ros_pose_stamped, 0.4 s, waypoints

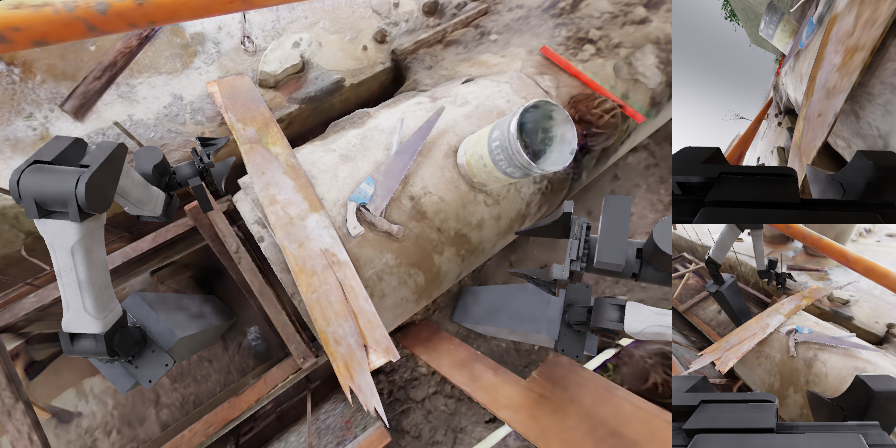R 137 -213 409, 30 68 -67, 92 -39 1, 73. L 461 355 145, 44 -89 -13, -39 -6 -92, 63. Camera 73 182 884, 24 -14 -96, -4 -99 13
right_pose: {position: {x: 0.1370, y: -0.2126, z: 0.4087}, orientation: {x: -0.763, y: -0.505, z: -0.340, w: 0.219}}
right_gripper: {position: 0.0727}
left_pose: {position: {x: 0.4610, y: 0.3554, z: 0.1446}, orientation: {x: -0.309, y: 0.684, z: -0.660, w: 0.021}}
left_gripper: {position: 0.0627}

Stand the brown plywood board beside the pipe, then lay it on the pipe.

right_pose: {position: {x: 0.1370, y: -0.2127, z: 0.4087}, orientation: {x: -0.763, y: -0.505, z: -0.340, w: 0.219}}
left_pose: {position: {x: 0.4576, y: 0.3522, z: 0.1076}, orientation: {x: -0.227, y: 0.706, z: -0.669, w: 0.038}}
left_gripper: {position: 0.0623}
